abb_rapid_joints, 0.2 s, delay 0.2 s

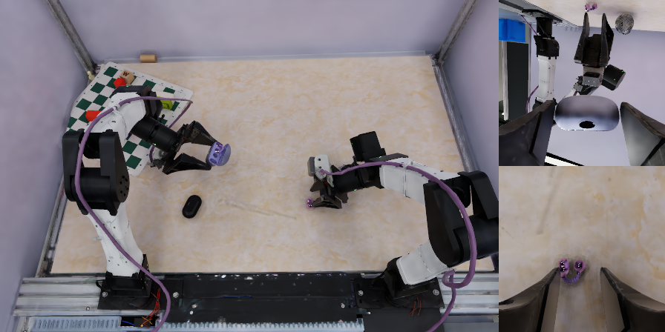R joints 14 87 39 -21 -53 -67, 240 -129 37, 0 83 -56, 100 0 0, 40. L joints -2 114 86 -83 52 -70, 303 138 155, -27 -78 -57, 96 -26 -10, 65. Camera -156 10 960, 47 3 -88, 0 -100 -4
T_ROB_R: MoveAbsJ [13.6,87.2,39.2,-21.4,-52.9,-66.8], vmax, fine, tool0;
T_ROB_R: g_MoveTo 40.0;
T_ROB_L: MoveAbsJ [-2.2,113.6,85.9,-83.3,52.4,-70.1], vmax, fine, tool0;
T_ROB_L: g_MoveTo 64.7;

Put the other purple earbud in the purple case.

T_ROB_R: MoveAbsJ [14.8,89.8,36.7,-16.2,-53.4,-65.3], vmax, fine, tool0;
T_ROB_R: g_MoveTo 40.4;
T_ROB_L: g_MoveTo 23.7;
